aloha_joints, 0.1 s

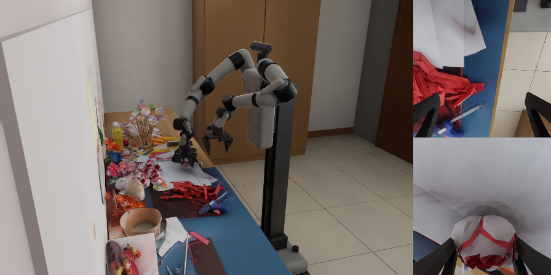R joints -61 -6 -89 -44 87 67 4, 399 -7 24, -16 -6 -98, 68 -73 -6, 52. L joints -54 73 -74 -142 -6 59 -58, 302 176 158, -1 -1 -100, -100 -1 1, 89. Camera 906 1703 829, -32 -88 -34, -94 34 0
[-0.937, 1.269, -1.284, -2.481, -0.107, 1.028, -1.016, 0.99, -1.060, -0.104, -1.549, -0.767, 1.521, 1.161, 0.064, 0.58]

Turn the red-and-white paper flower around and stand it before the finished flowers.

[-0.937, 1.269, -1.284, -2.481, -0.107, 1.028, -1.016, 0.99, -1.062, -0.106, -1.545, -0.765, 1.519, 1.165, 0.061, 0.50]
